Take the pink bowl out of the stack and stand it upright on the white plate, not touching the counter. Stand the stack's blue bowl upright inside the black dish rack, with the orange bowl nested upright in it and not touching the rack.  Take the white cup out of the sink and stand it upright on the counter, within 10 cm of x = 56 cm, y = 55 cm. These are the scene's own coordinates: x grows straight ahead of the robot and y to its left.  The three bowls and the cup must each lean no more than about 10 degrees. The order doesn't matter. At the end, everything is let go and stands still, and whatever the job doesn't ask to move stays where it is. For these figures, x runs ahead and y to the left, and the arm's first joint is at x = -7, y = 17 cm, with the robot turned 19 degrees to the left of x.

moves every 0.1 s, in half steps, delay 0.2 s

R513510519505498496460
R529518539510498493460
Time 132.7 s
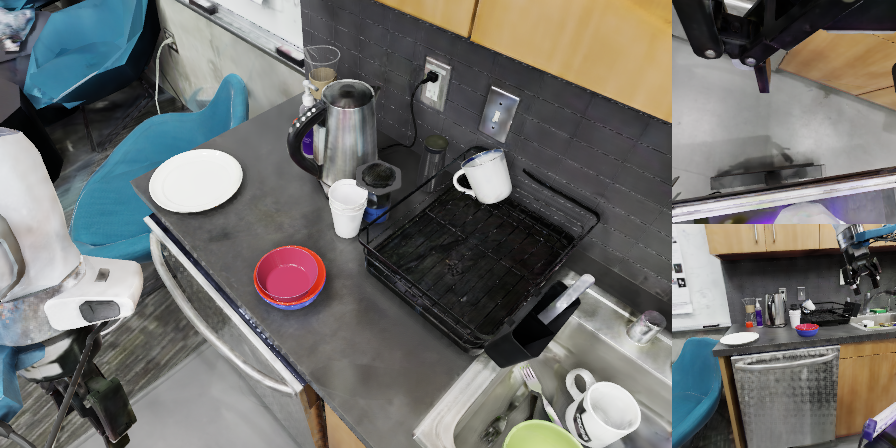C550 R431630284500593464414518548088e399549195

R542528558515496486460
R555534568516496485460
R559536568516496482460
R561536570516498482463
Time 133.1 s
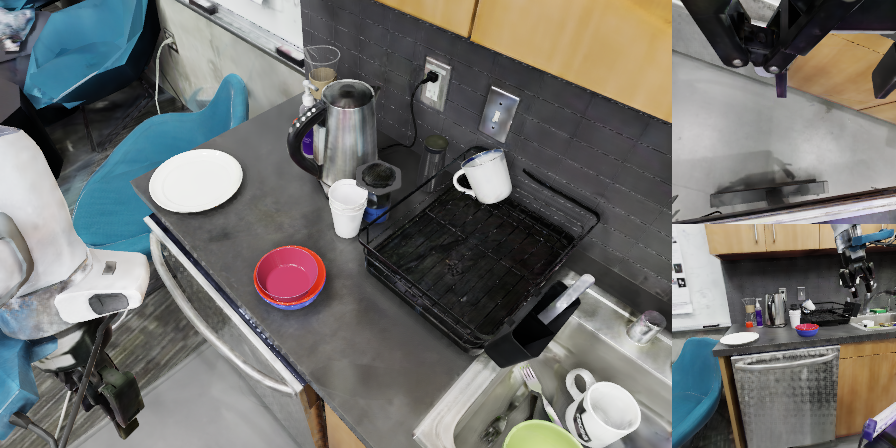C550 R435633292504596472414518548055e400548197

R562536571516498482473
R561536570516498482484
R559536571517498480494
R561536572517500480500
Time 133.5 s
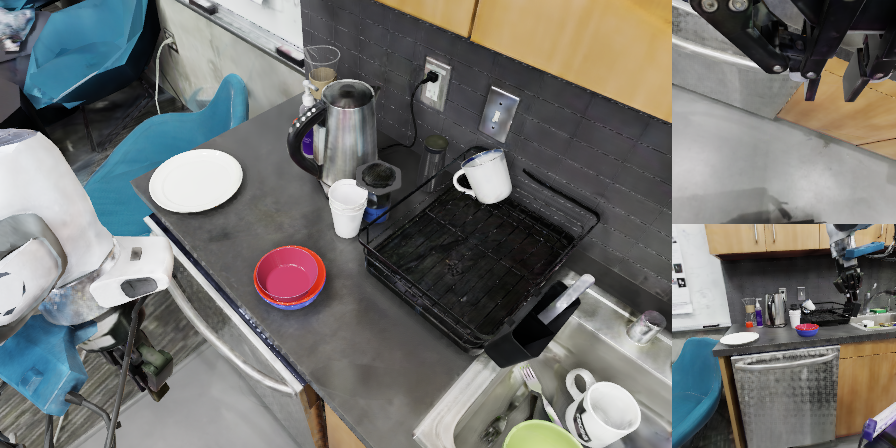C550 R443639303512598482414520547018e401546202

R558534570517500480500
R559536571517500480500
R561536572517498480500
R559536571517498483500
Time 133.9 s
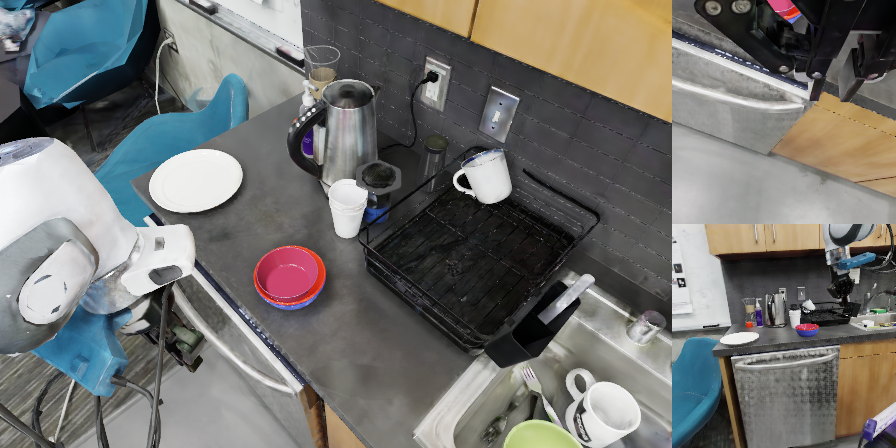C550 R452644315522597493415523548019e403544210

R559536571517500483500
R560536574517500483500
R558536573517500483500
R557536574517498483500
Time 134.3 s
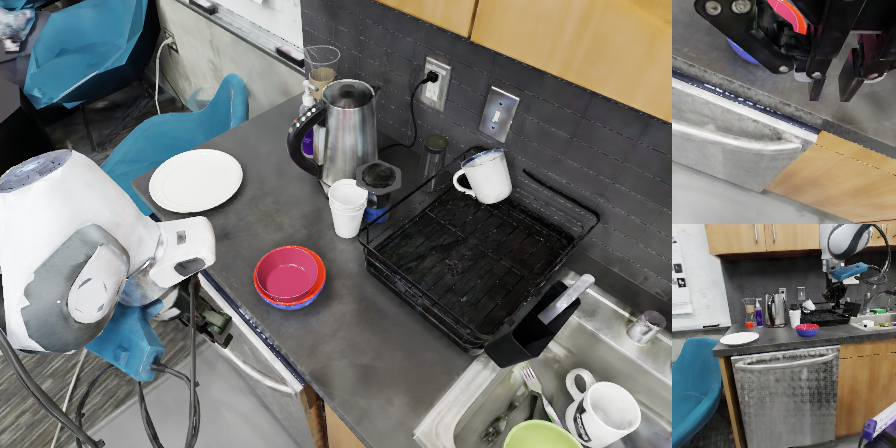C550 R459649324529596502416524548019e406543217

R559536578517498483500
R558534580516498485500
R557534584516500485500
R558534590517500483500
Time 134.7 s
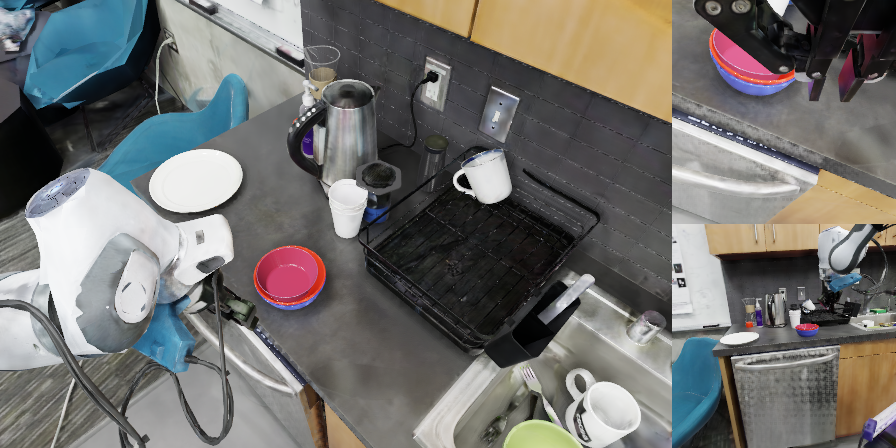C550 R467655335538592512417527549019e411543227

R556534589518500486500
R554538592516500489500
R552538591512500494500
R549534588509500494500
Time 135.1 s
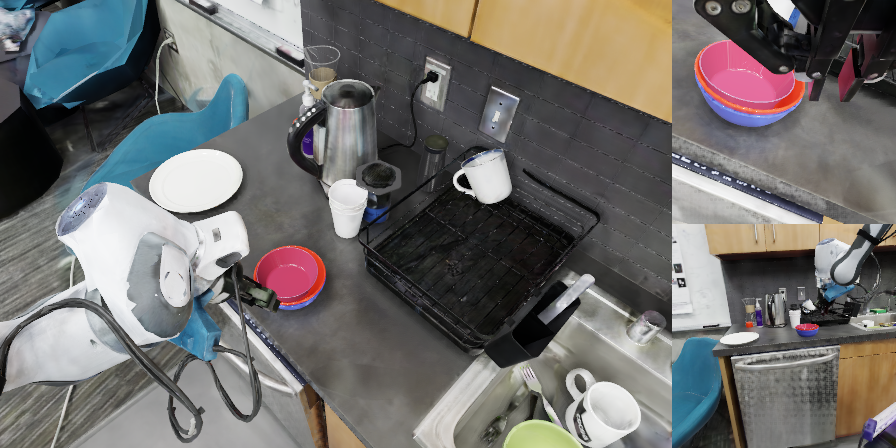C550 R474660346544588520419530550019e418545237

R540526574507500498500
R536522566
R532516558
R529512551
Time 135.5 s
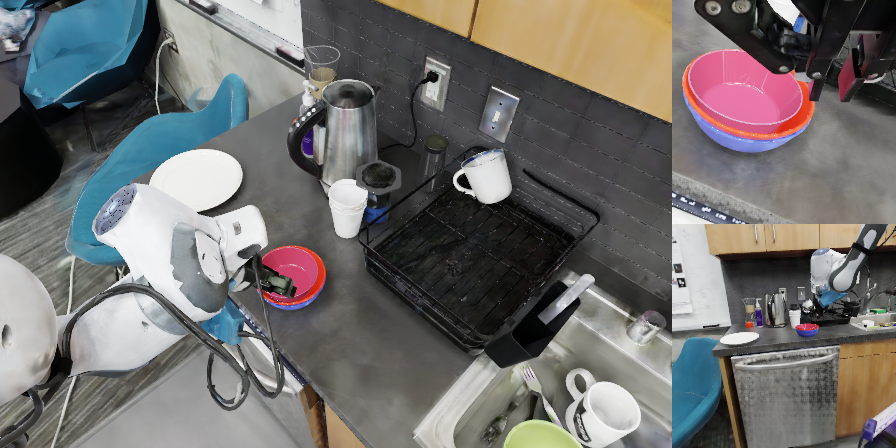C550 R479665355545587522419529550019e424547245

R528510546
R526510539
R525508533
R523508529
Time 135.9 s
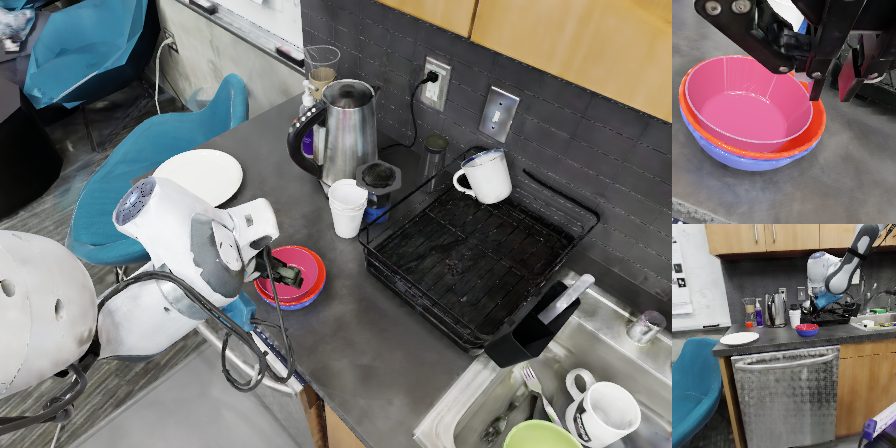C550 R481666360544587523418528550019e428549250

R524506528
R524506525
R523504522
R521502515
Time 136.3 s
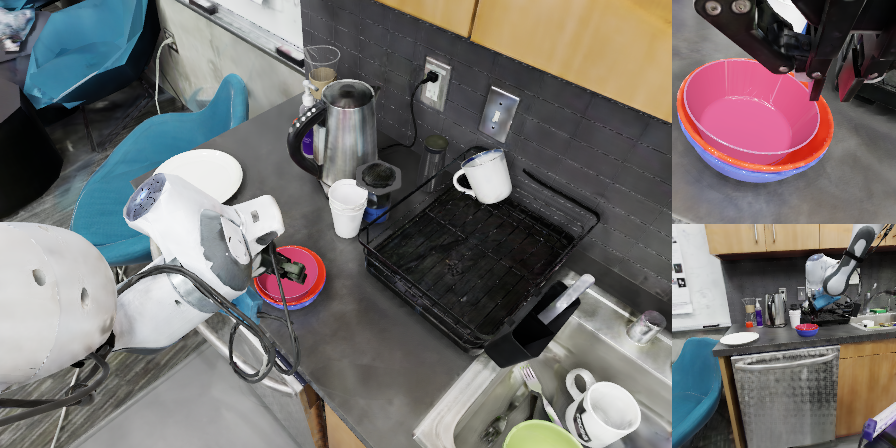C550 R482668362544587523418528550019e430550252

R519500511
R516498509
R514496508
R515496506
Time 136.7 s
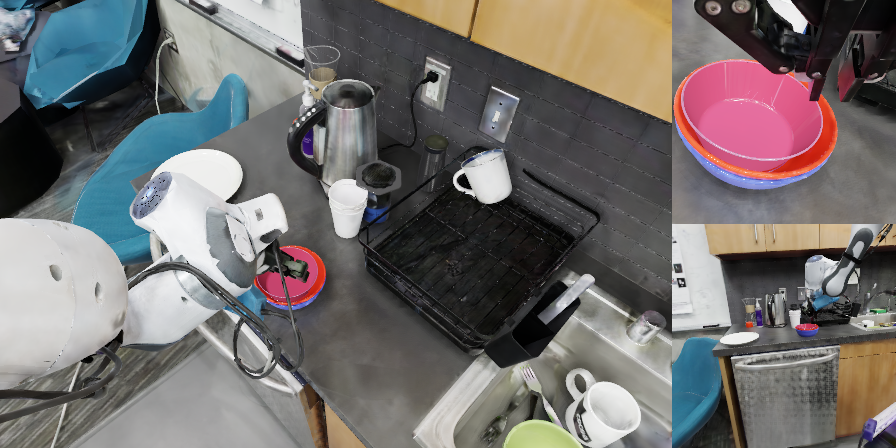C550 R482668364544587523418528550019e431551254

R514496505
R510498503
R504500501
hold
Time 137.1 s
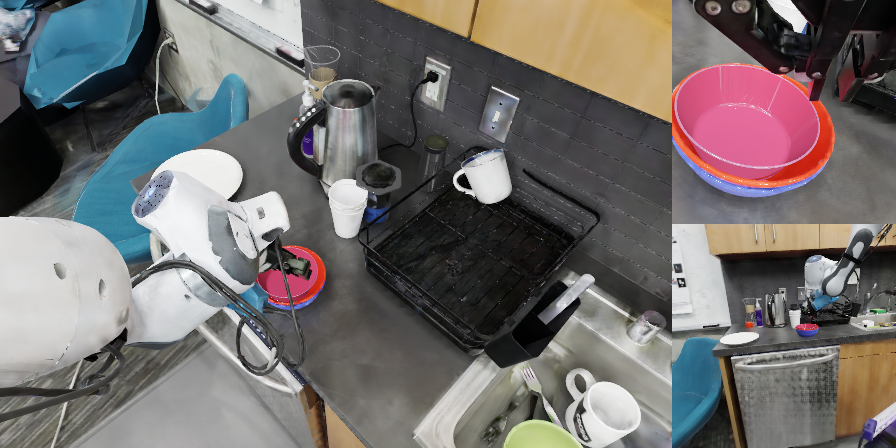C550 R484668364545586523419529551019e431551254

hold
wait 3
R500518500
R504534501
R504534501
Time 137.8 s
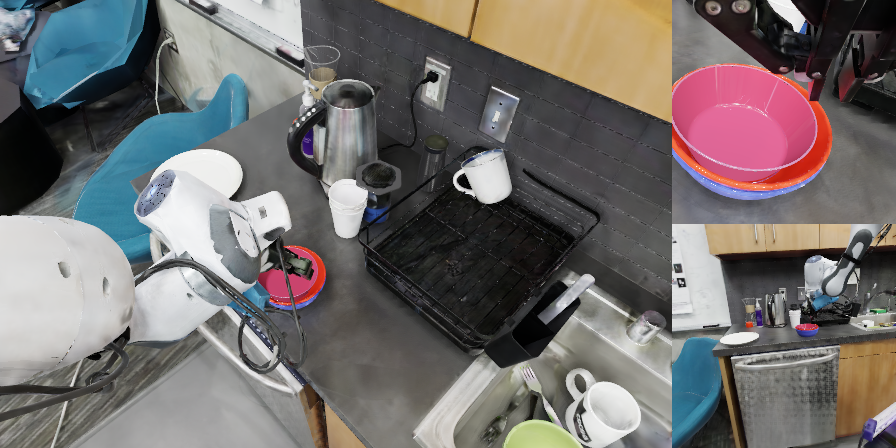C550 R484668364546586523419529551019e432552255

R505538504
R505534506
R503528510
R502526511
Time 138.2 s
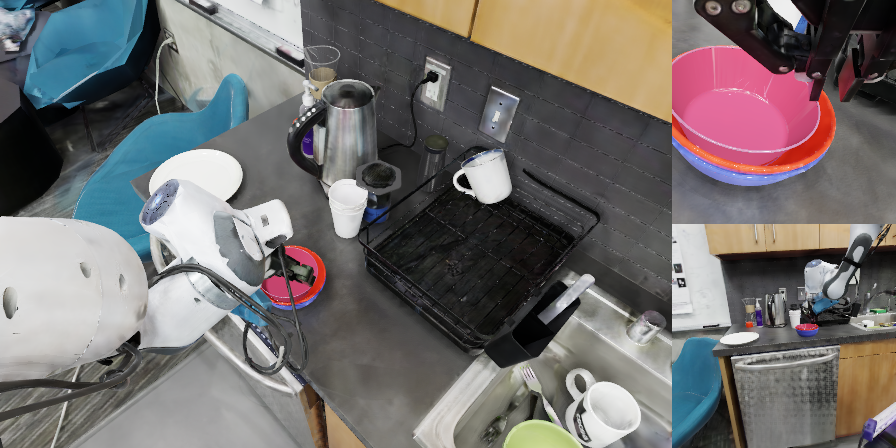C550 R485673363546586521420530551019e433553257

R501524513
R498522513
R498522513
R498522513
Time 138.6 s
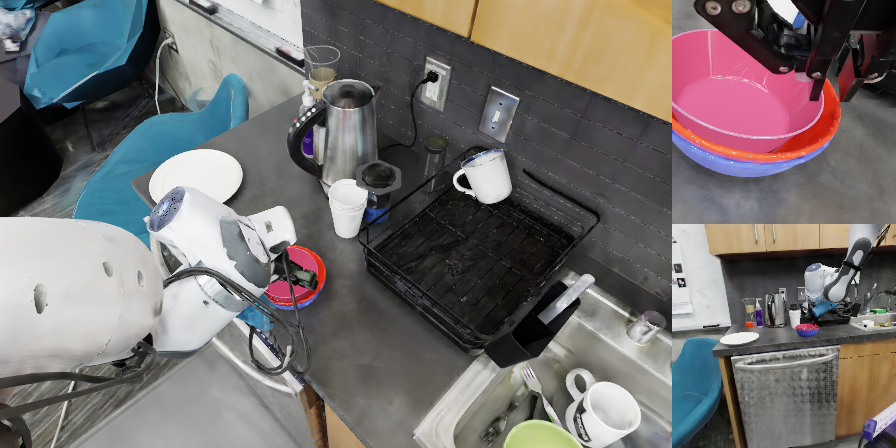C550 R487677364547586521420531552019e435555259

R496524512
R494520511
R496512509
R496506509
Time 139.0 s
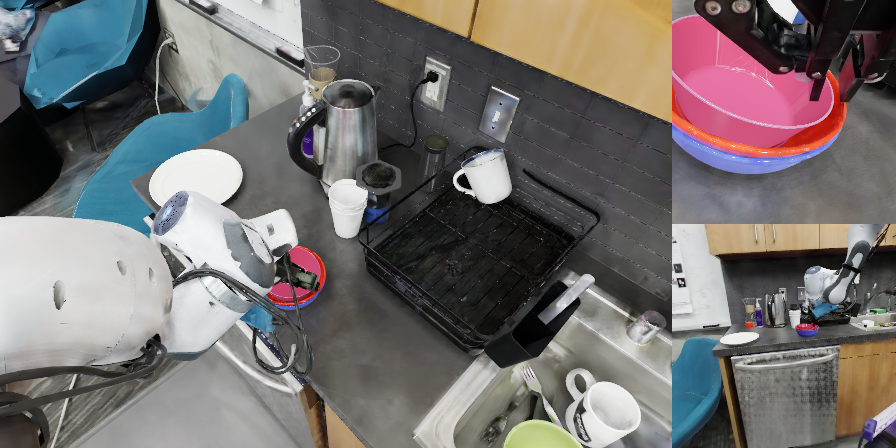C550 R487679364547586521420531552019e436556260

R495504506
R495504506
R495504506
R496504505
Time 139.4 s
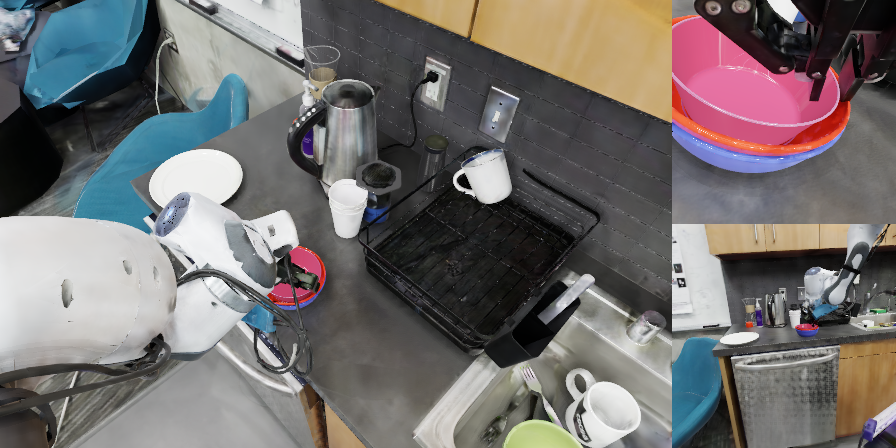C550 R487680365546586522420530551019e436556261

R496504502
R497504500
R497502500
hold
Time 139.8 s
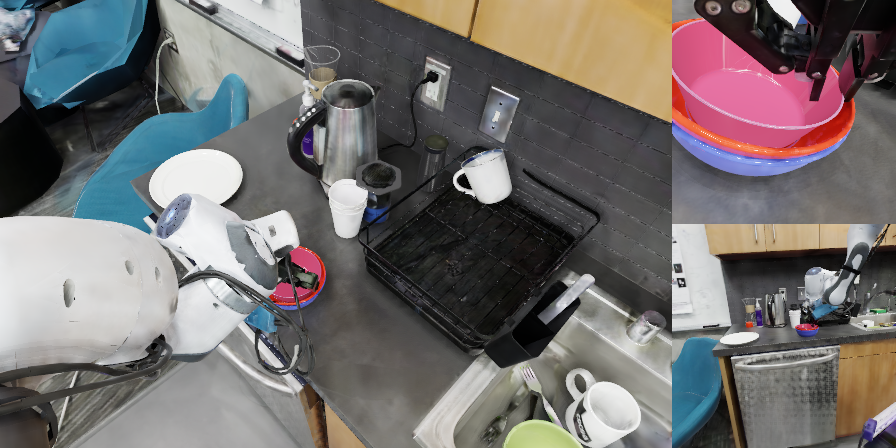C550 R486680365545586523419529551019e436556261

hold
hold
hold
R501498498500500500481
R501498498500500500481
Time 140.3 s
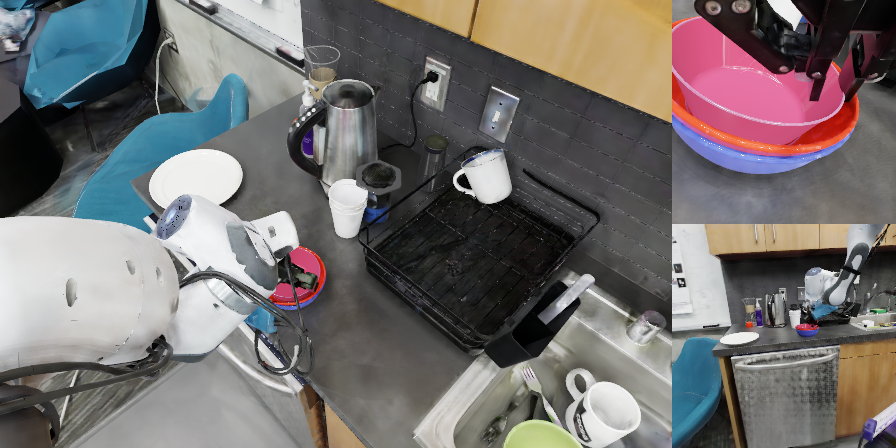C550 R486680365545586523419529551018e436557261

R501498498500500500483
R498502496498500499485
R498502496498500499486
R498502496498500499486
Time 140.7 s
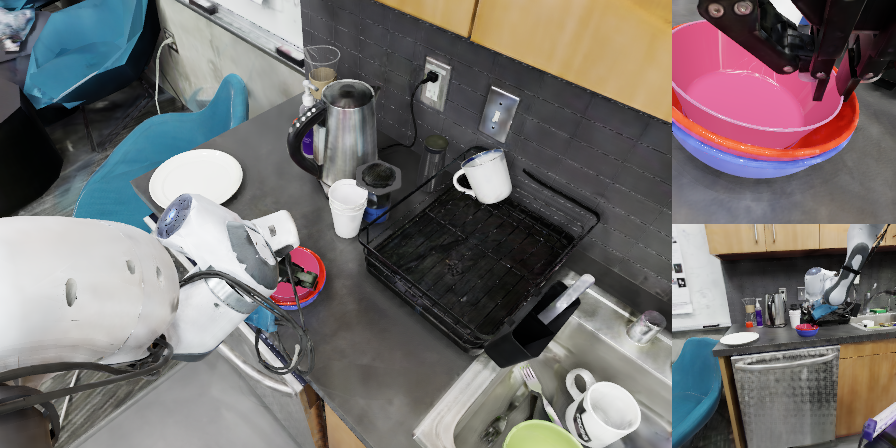C550 R486680366545586523419529551014e436557261

R498502496
R498502496
R498502496
R498502496
R498486496500500503490
R498470496501500506490
R497452498510500517490
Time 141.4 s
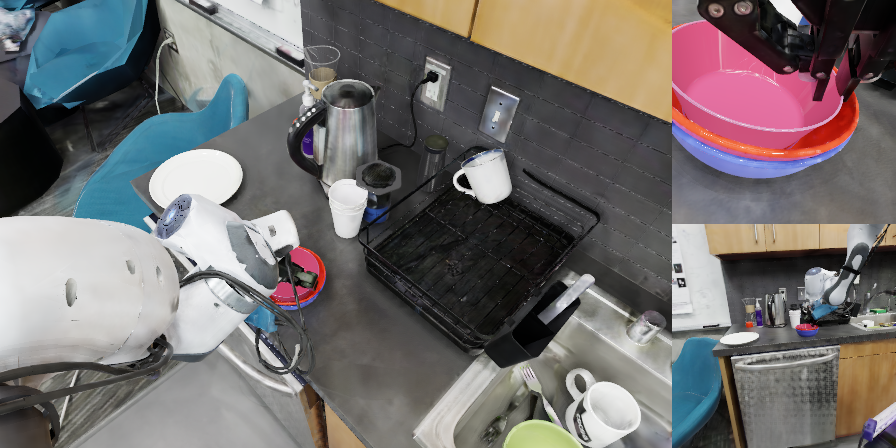C550 R486680366545586523419529551014e436556260

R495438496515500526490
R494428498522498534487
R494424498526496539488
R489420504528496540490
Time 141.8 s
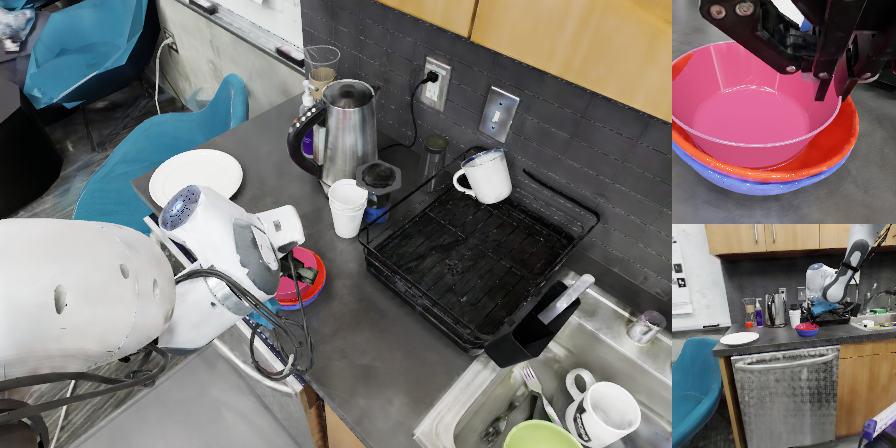C550 R485675367536589527418517554010e436555257

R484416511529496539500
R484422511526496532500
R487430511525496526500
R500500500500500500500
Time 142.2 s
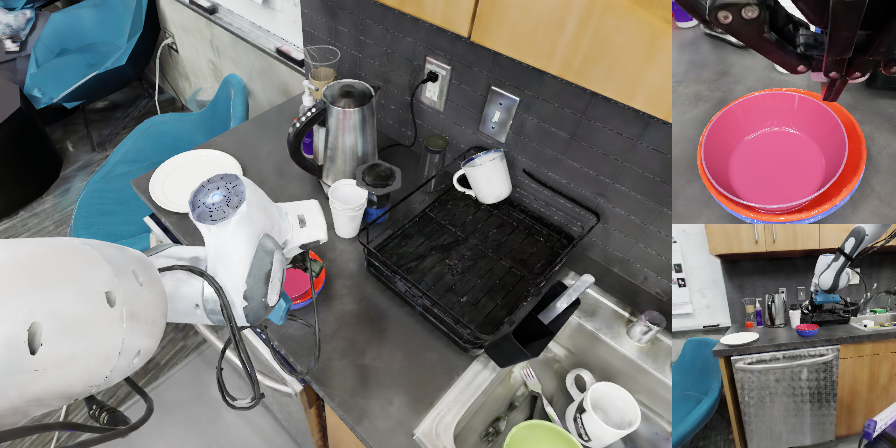C550 R483665369515591539417490555000e437552252

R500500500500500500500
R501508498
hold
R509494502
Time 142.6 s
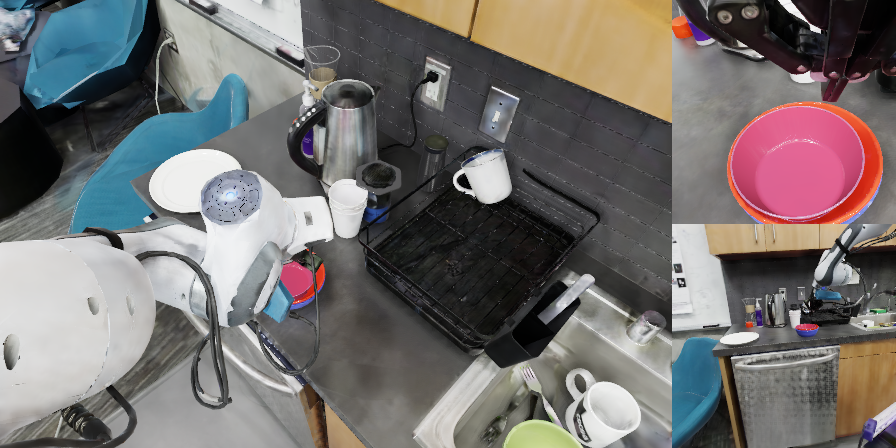C550 R480664370511590541417485554000e437551249

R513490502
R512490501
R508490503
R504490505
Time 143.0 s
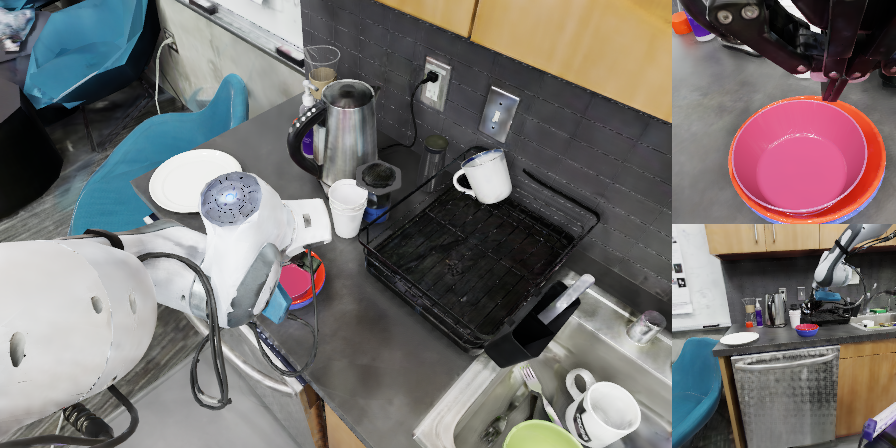C550 R481664370511590541417485555000e437551250

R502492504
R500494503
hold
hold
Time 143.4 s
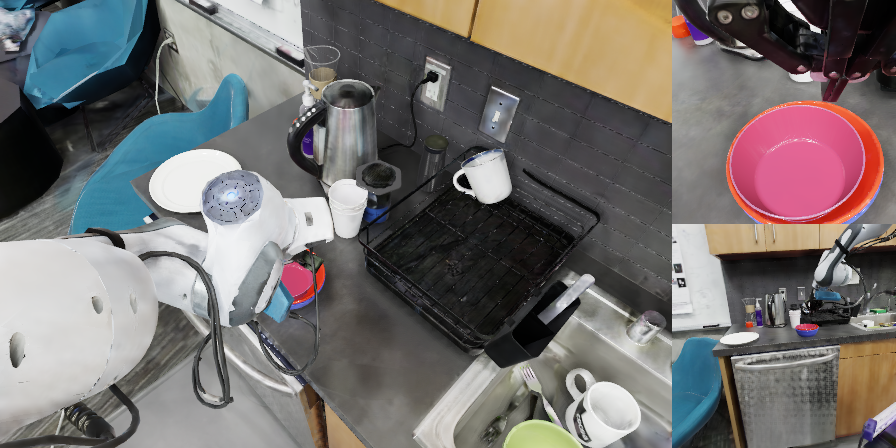C550 R482663370511590542418485555000e437551250

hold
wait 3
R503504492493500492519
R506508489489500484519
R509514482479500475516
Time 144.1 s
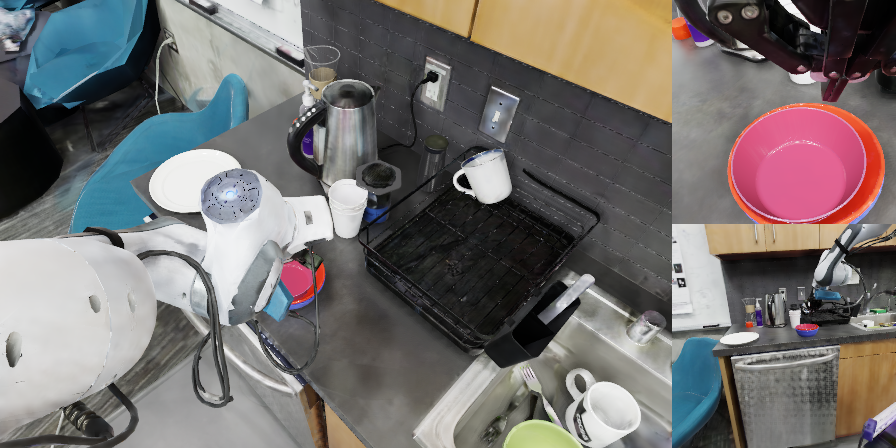C550 R482663370514590541417488555007e436551250

R507516478474500471507
R506512482478502476500
R508508486479502477500
R511508486481502479500
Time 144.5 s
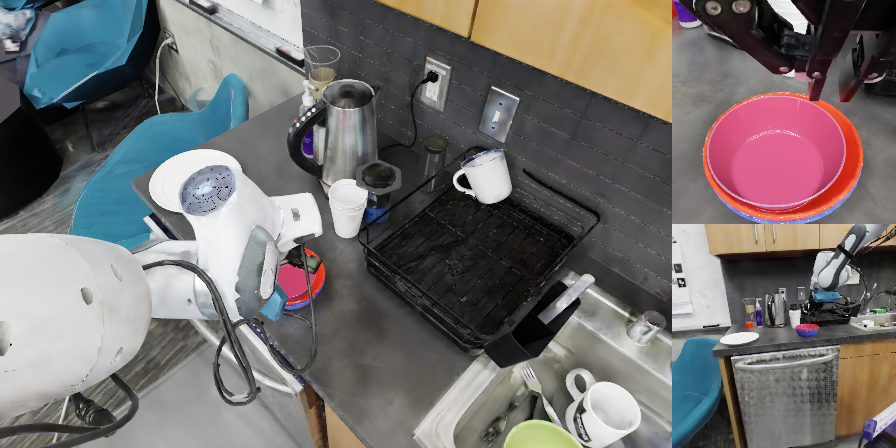C550 R483665367525591532416503555019e434551251

R512510484479500477500
R508510489483500483500
R507510490483500483500
R507512490483500480500
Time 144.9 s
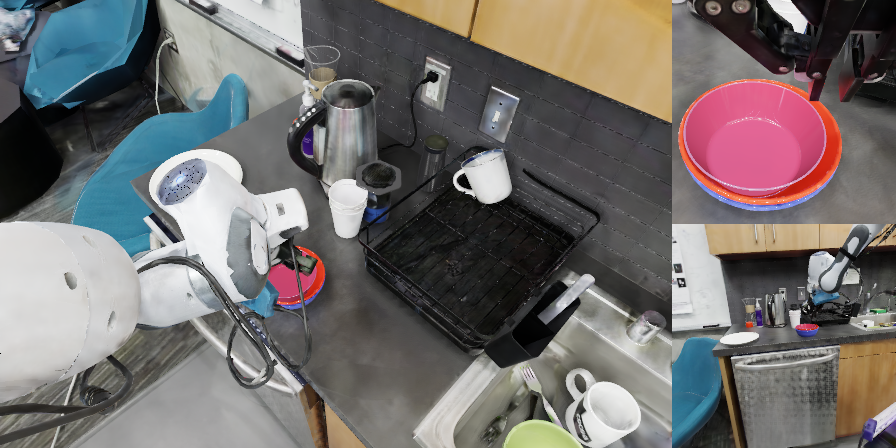C550 R484666365535590524418518554019e433551253

R505512494485500484500
R501512498490500490500
R500512503494500498500
R502512504
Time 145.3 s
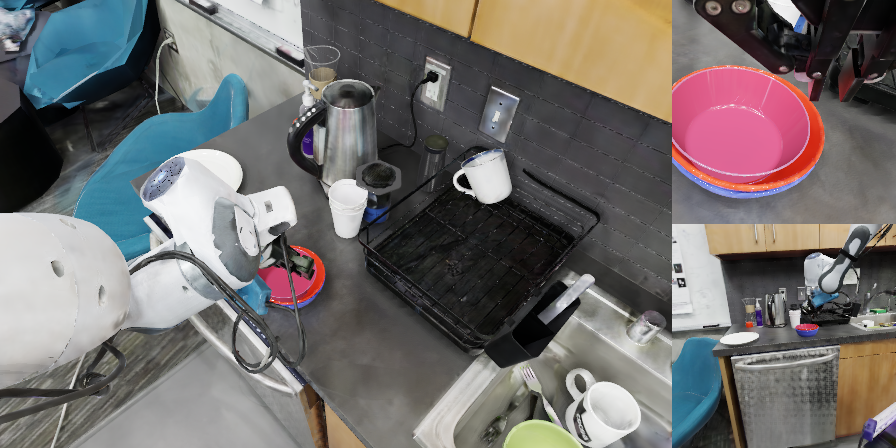C550 R485666363544588518420529553019e431551253

R502512504
R502512504
R499512504
R498510506
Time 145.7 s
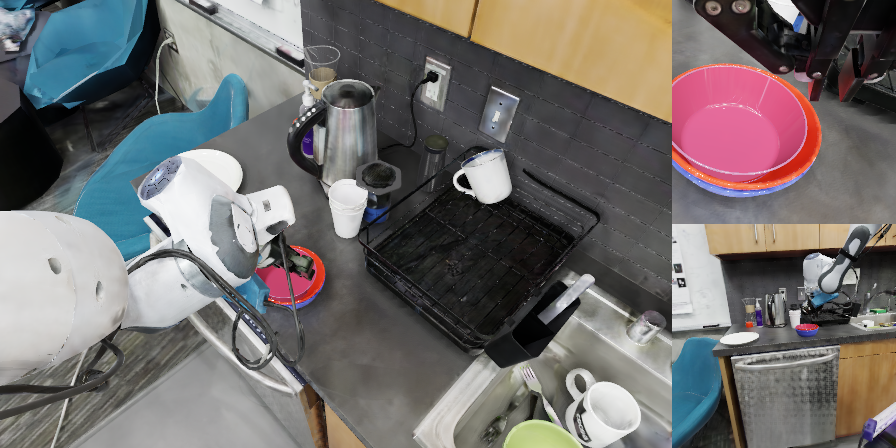C550 R485666363544588518420529553019e431551254

R496508505
R498504503
hold
hold
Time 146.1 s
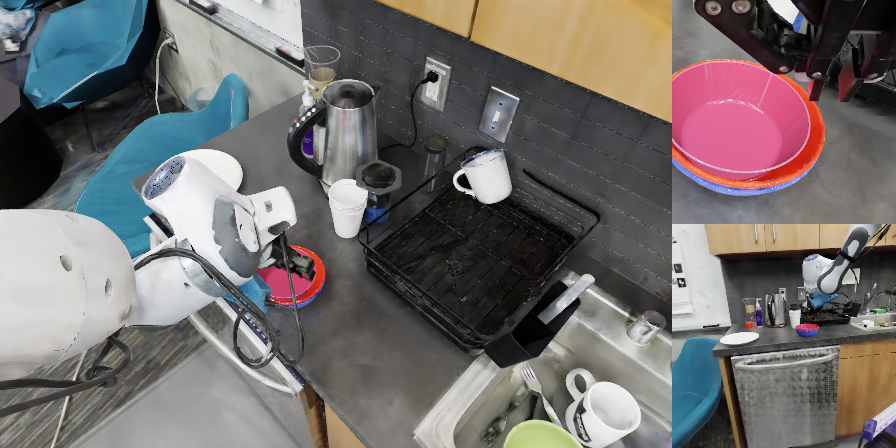C550 R485668364543589517420529553019e432552255

hold
hold
hold
hold
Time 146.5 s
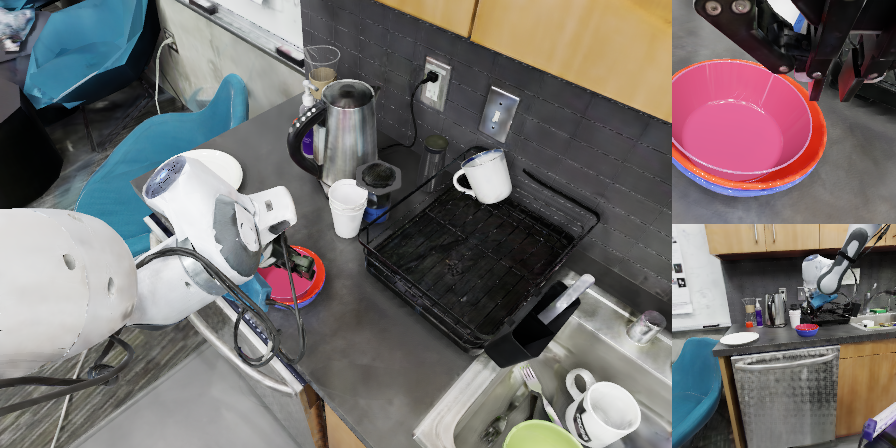C550 R485668364543589517420529552019e432552255

hold
hold
hold
hold
hold
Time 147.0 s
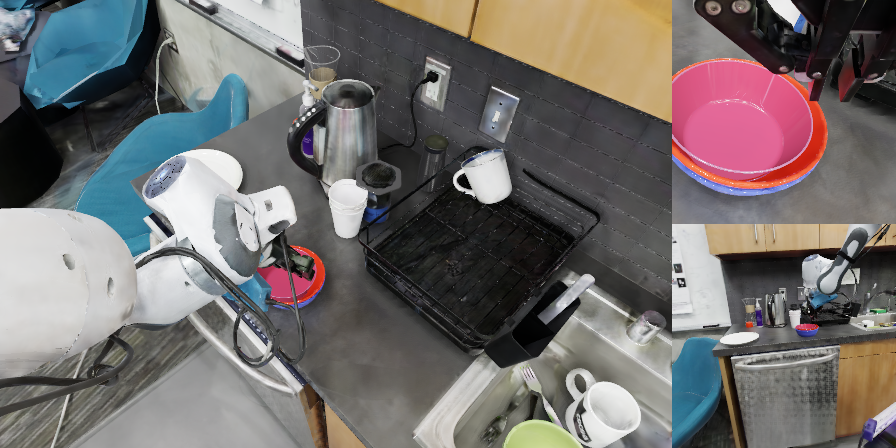C550 R485668364543589517420529552019e432552255

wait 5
R500518500
R499534502
R500546503500498500500
R499542504
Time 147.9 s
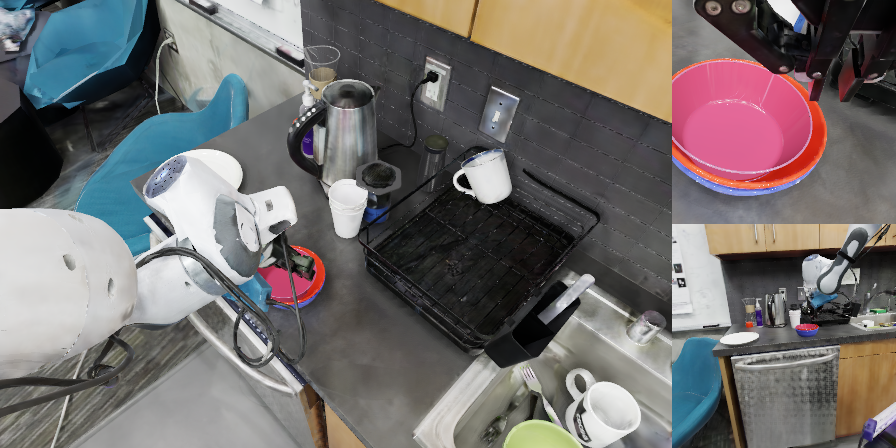C550 R485669364543589517420529552019e433552255

R502542507
R504538511
R505536514
R504532515507500498500
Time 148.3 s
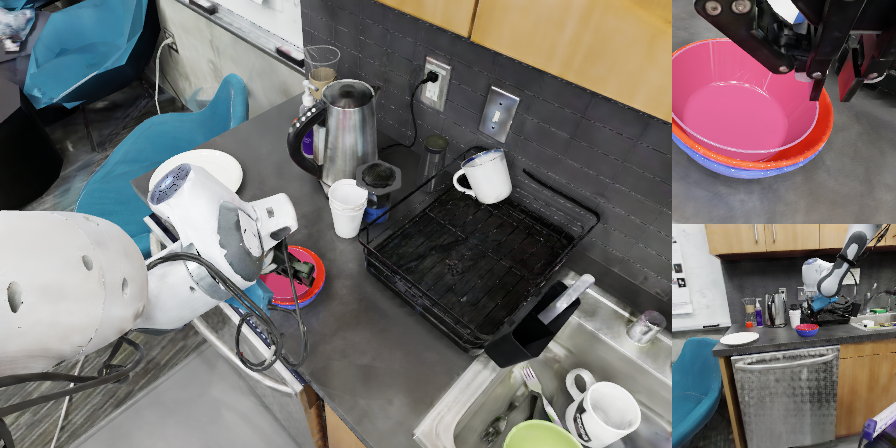C550 R485673363542589515419530550019e434554257

R504530518507500498500
R503530520506500499500
R502530521506502499500
R503530522507502500500
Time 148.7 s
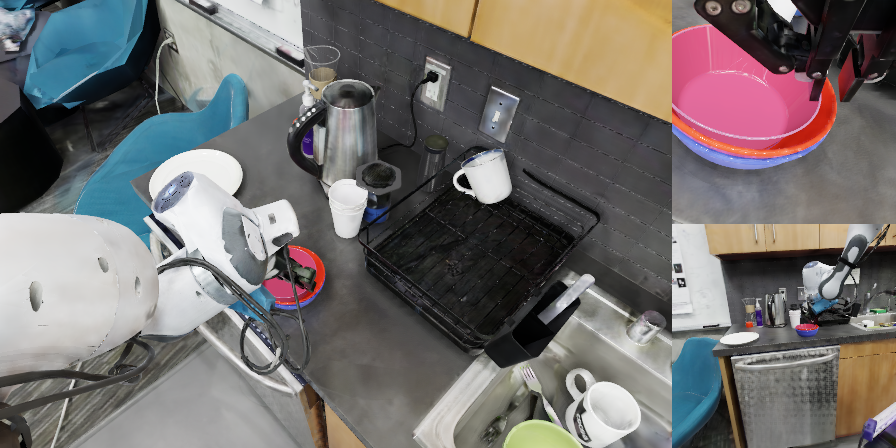C550 R485676362543589515419531550019e435554258

R503528522507502500500
R503526520506500499500
R501522518506500499500
R499522519506500499500
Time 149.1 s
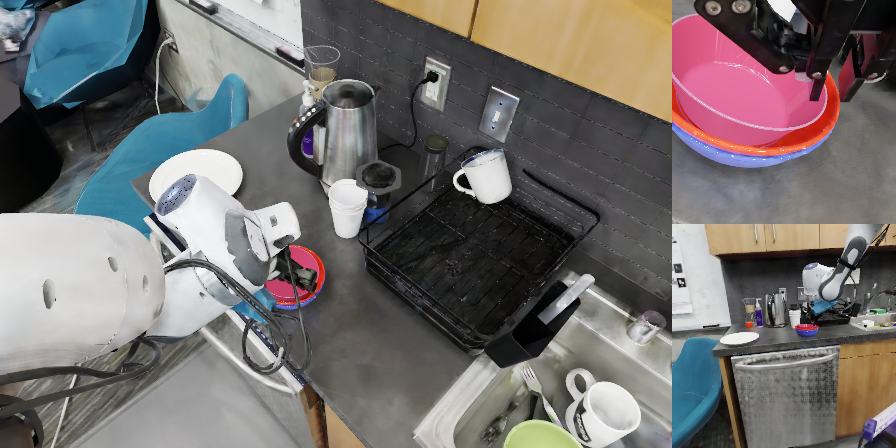C550 R486677363543589515419531550019e436555259

R497520518507500500500
R500518517507502500500
R502516514
R503510510
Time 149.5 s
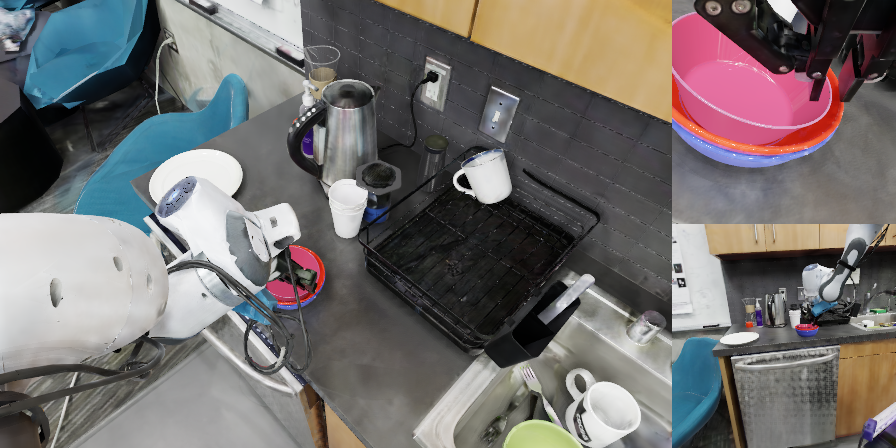C550 R485679364543589516419530550019e436556260

R502502507
hold
hold
hold
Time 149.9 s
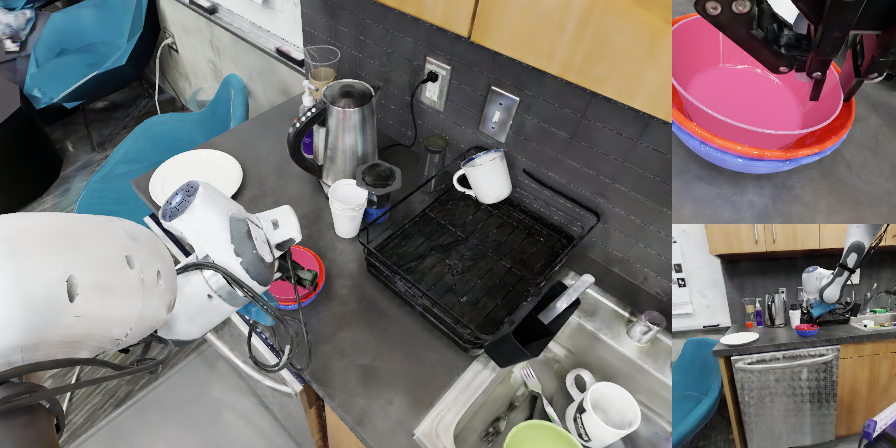C550 R486680365543589517419529552019e437557261

hold
R500498497498500499481
R500498497500500500481
R500498497500500500483
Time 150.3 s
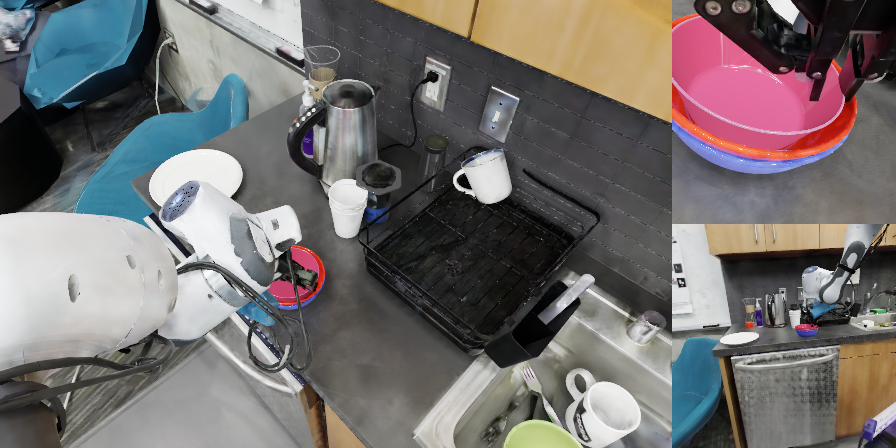C550 R486680365543589517419529552016e437557261

R498500496498498499486
R498500496498498499486
R498502496498500499486
R496502495
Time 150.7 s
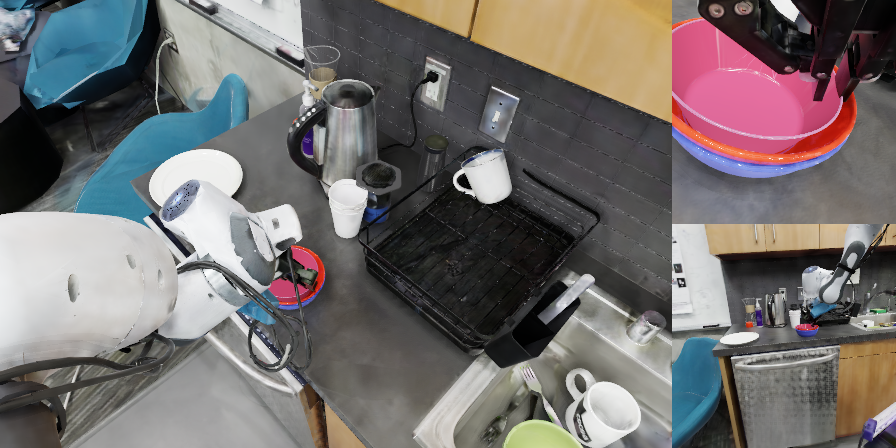C550 R486680366543588518419529551013e437557261

R496502495
R496502495
R496502495
R496502495
R496502495
R496502495
R498502496
R498502496
R498502496
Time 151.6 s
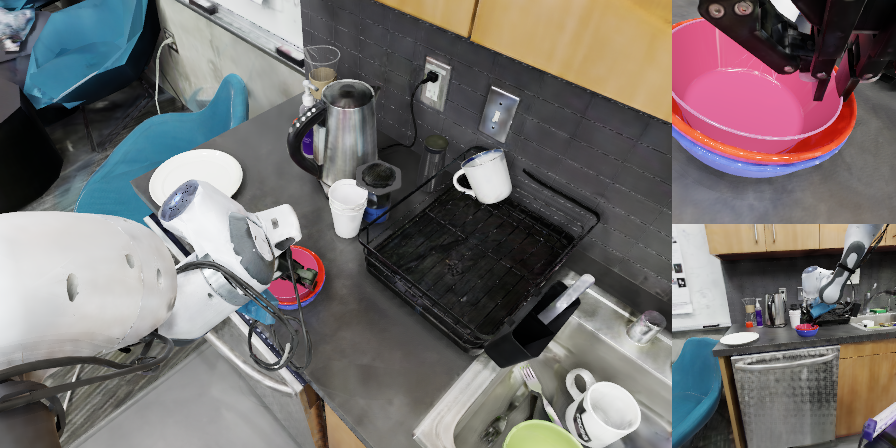C550 R486680366544588517420530552013e437557261

R499502494
R499502494
R499492494
R500484497
R500478497502500504490
R501470498504500508490
R500462500508498516490
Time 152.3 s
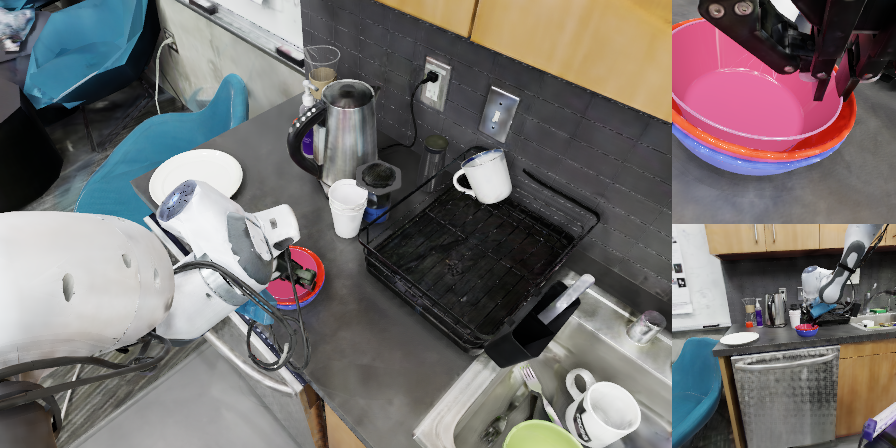C550 R485679365544588517420530552013e436556260

R502456504513496522490
R504452505518496526490
R506450505521496528489
R504448508523494529490
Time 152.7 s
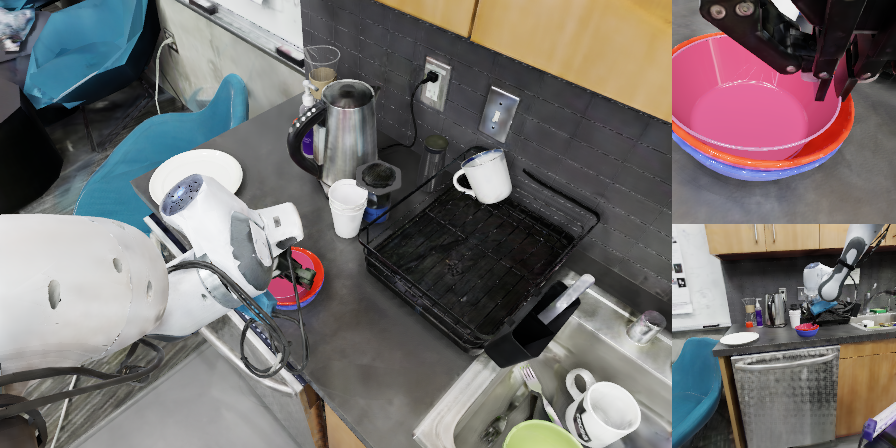C550 R484676365536591519418521554010e436555258

R503444510524494528491
R499430519526496529492
R495418524529496529492
R493410530527496527493
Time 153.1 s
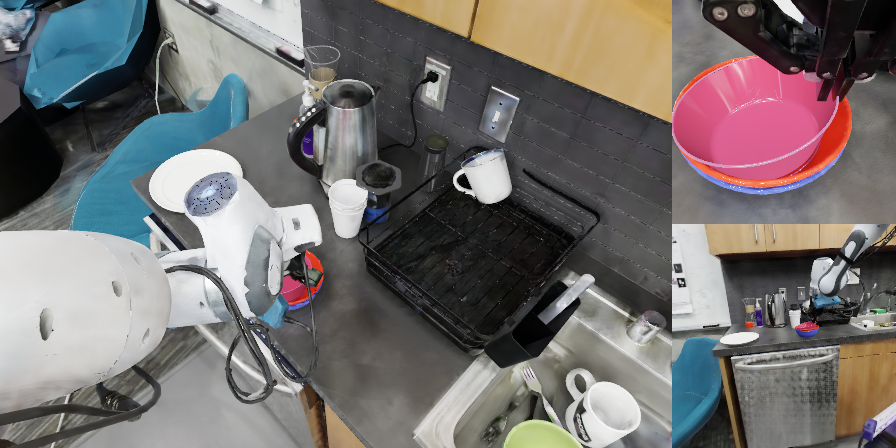C550 R483672365520594527417502555007e437553253

R495410531527496525493
R503430522519496514493
R511450513514498505493
R517466507507498500493
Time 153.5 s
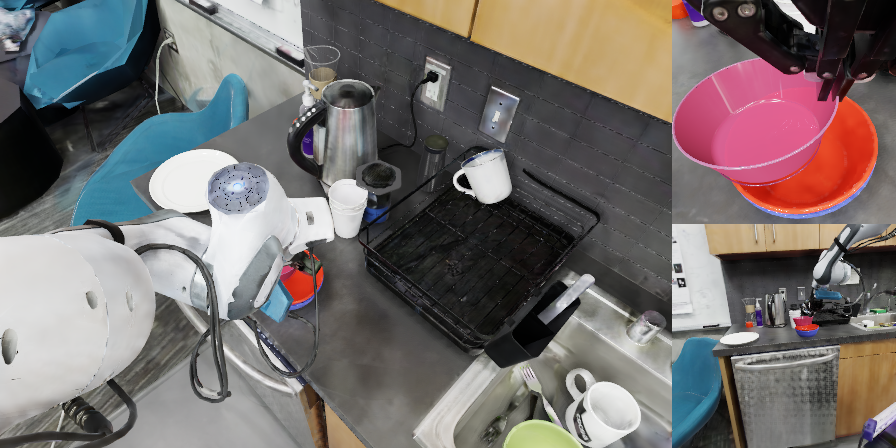C550 R479662369506592538417483554007e436551249

R518474506506498499493
R518474506506498499493
R518474506506498499493
R518474506
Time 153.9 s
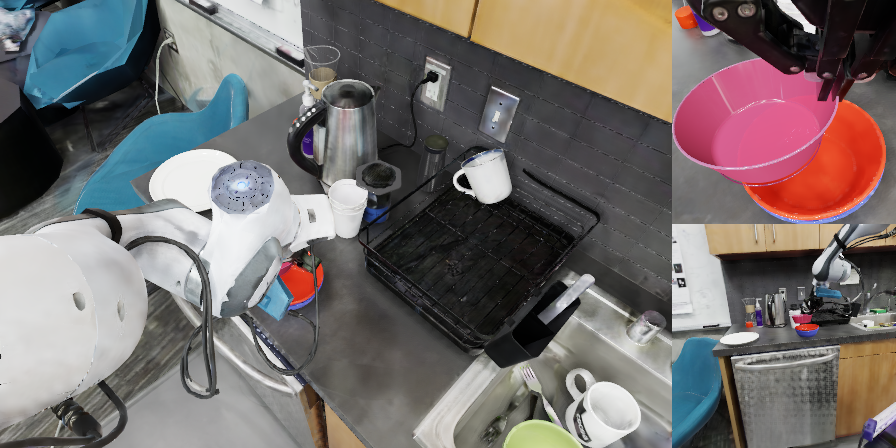C550 R480662369505592539417481553007e436550248

R514480508
R507486508
R502494507
R499500504
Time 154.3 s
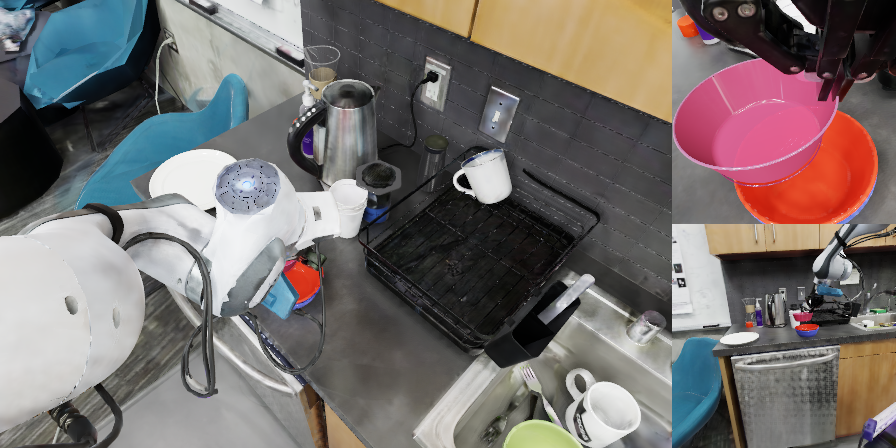C550 R482659369505591541417481552007e435550248

hold
hold
hold
hold
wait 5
